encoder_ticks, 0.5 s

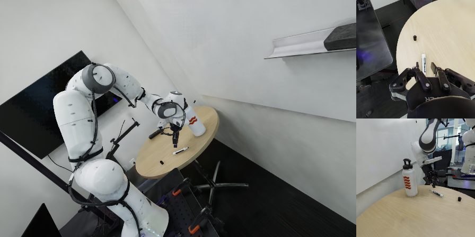R joints 32 25 9 -127 38 131 40, 287 390 75, -50 25 -83, 48 88 -3, 44. Camera 269 -598 598, 12 92 -37, 77 -32 -55
2415,2329,2155,601,2476,3536,2504,44

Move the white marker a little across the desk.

2412,2373,2159,613,2487,3579,2474,44
